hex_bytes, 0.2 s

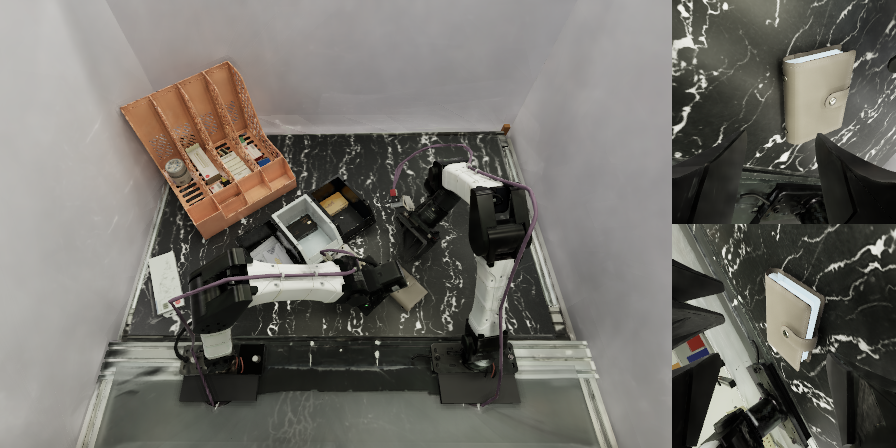R 182 884 430, -62 65 -44, 46 76 47, 88. L 94 890 330, 19 87 46, 70 -45 56, 55. Camera 962, -2 86 51, 100 2 0

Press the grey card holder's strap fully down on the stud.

7FC80480880C7FB7FC0128057FD804805805802003
